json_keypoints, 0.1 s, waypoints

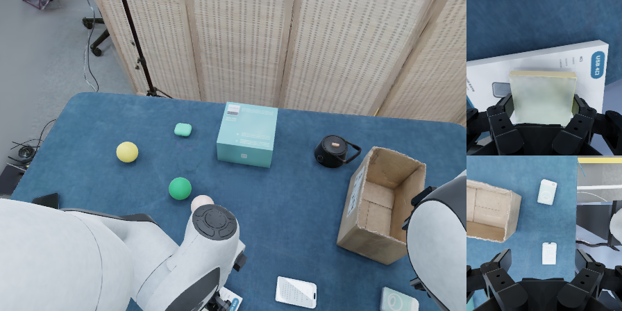R 328 -256 309, -2 0 -100, -100 0 2, 81. L 235 95 45, -23 12 -97, -49 -87 0, 71. Camera 155 -2 785, 54 10 -84, 17 -99 -1
{"right": {"points": [330.7, -255.6, 429.4, 378.4, -255.9, 308.3, 277.4, -255.5, 310.6]}, "left": {"points": [262.9, 80.2, 160.4, 213.1, 55.5, 44.8, 257.6, 134.7, 44.4]}}

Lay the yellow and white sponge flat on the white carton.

{"right": {"points": [392.6, -227.2, 398.7, 414.9, -227.9, 278.1, 363.9, -227.7, 279.5]}, "left": {"points": [265.8, 80.8, 182.9, 212.6, 50.1, 67.3, 263.9, 141.5, 66.9]}}
